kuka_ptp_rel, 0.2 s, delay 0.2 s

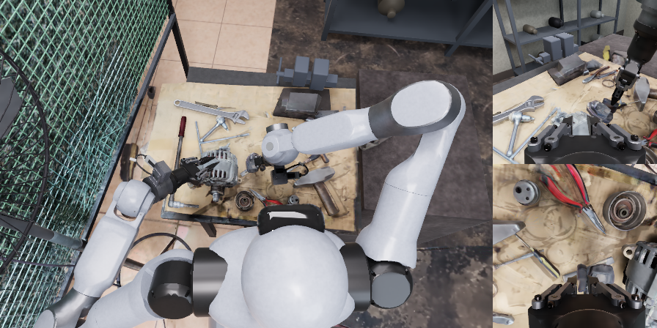R joints -117 -75 77 117 -1 2 -44, 388 -3 96, 21 12 -97, -16 98 9, 16. L joints 96 -33 -54 -133 -44 33 31, 378 155 177, 54 -68 -50, -78 -62 0, 21. Camera -37 57 1161, 38 0 -93, -4 -100 -1

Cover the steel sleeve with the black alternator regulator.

R: PTP_REL {A1 -0.37, A2 0.11, A3 2.04, A4 2.25, A5 2.66, A6 -3.14, A7 -3.32}
R: GRIP(0.0)
L: GRIP(20.4)
